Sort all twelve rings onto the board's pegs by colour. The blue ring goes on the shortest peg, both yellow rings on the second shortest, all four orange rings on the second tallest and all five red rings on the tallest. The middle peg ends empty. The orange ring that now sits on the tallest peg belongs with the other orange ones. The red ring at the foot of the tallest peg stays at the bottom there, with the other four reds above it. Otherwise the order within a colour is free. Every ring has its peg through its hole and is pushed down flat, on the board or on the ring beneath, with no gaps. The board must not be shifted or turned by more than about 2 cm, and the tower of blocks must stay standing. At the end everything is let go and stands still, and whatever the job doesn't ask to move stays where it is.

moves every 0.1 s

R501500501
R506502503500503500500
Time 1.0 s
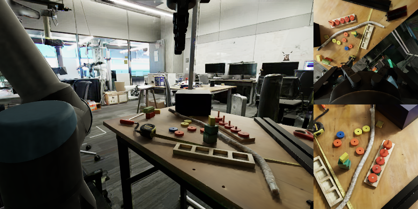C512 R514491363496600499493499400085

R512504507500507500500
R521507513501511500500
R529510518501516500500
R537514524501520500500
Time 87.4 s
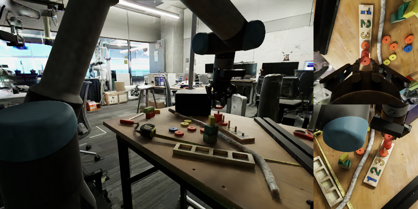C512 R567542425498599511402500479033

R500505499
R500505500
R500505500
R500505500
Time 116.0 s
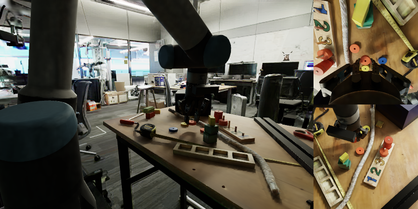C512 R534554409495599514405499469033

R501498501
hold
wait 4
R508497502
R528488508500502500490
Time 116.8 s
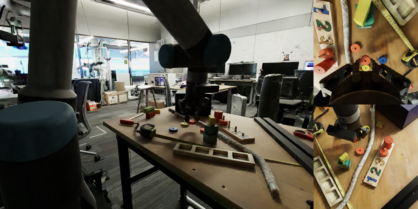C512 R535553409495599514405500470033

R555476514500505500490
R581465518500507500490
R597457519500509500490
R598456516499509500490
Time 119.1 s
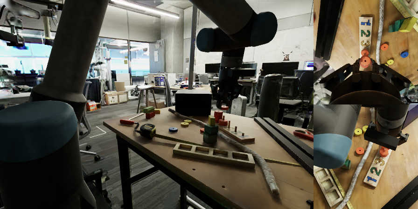C512 R569541415497599515402500479033

R500510499
R500510499
R500510500
R500510500
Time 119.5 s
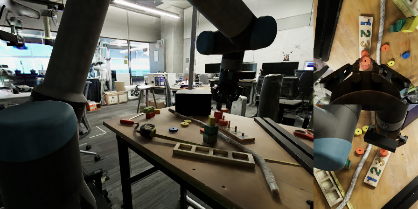C512 R569543415497599515402500479033

R500508500
R500508500
R500507500
R500507500
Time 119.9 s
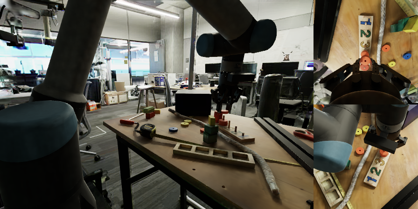C512 R569545415497599515402500479033

R500506500
R500505500
R500505500
R500505500
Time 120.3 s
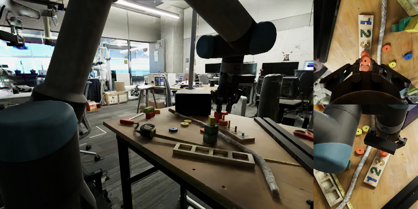C512 R569546415497599515402500479033

R500505500
R500505500
R500504500
R500504500
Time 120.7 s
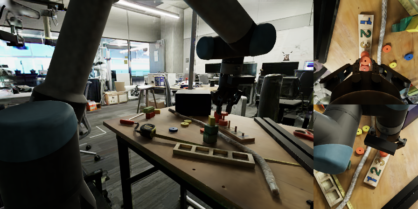C512 R569547415497599515402500479033

R500503500
R499503500
R500503500
R500503500
R500503500
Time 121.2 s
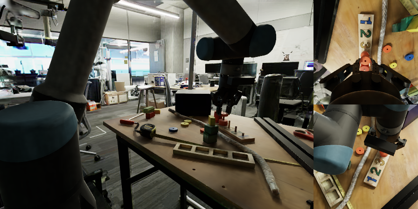C512 R569547415497599515402500479033

R500503500
R500503500
R500503500
R500502500
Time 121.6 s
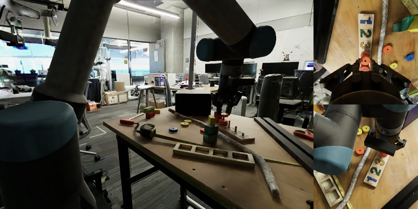C512 R569548415497599515402500479033

R500502500
R501502500
R501502500
hold
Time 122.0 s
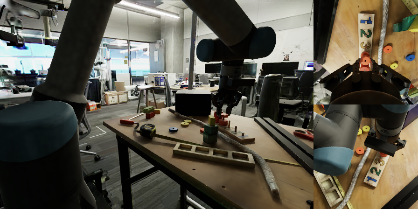C512 R569549415497599515402500479033

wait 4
R500503500
R499505500
R499508500
R499510500
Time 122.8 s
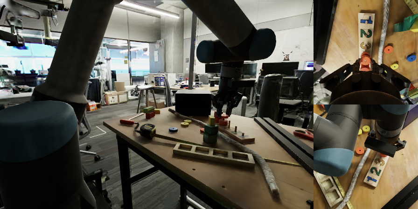C512 R569550415497599515402500479033

R499509500
R499508500
R499506500
R500505500
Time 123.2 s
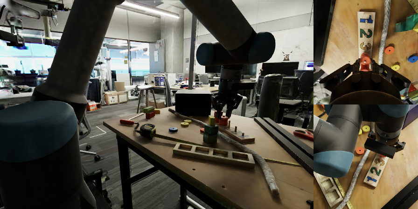C512 R569552415497599515402500479033

R500503500499500500514
R500502500499500500512
R499501500499500500512
R499500500500500500512
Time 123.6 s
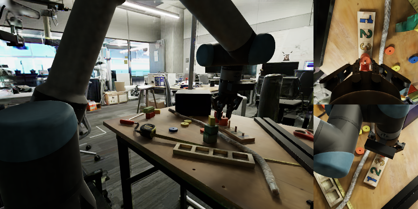C512 R569553415497599514402500479039

R499500501500500500512
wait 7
R500494500
R500488500
R500482500
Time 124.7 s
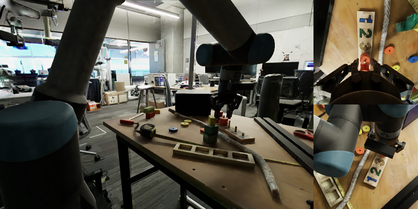C512 R569552415497599514402500479045

R501477500
R501474500
R502472500
R502471500
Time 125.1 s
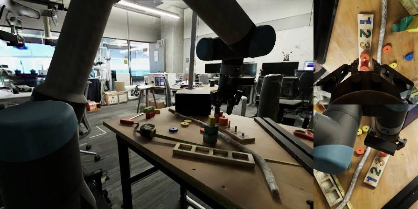C512 R569547415496599514402499479045

R502475500
R501481500
R501487500
R501491500
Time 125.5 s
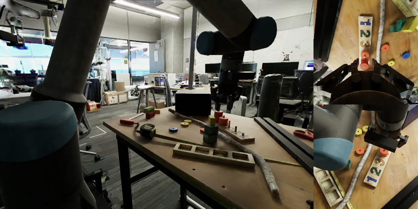C512 R569543415496599514402499479045

R502494500
R502495500
R502496500
R501497500
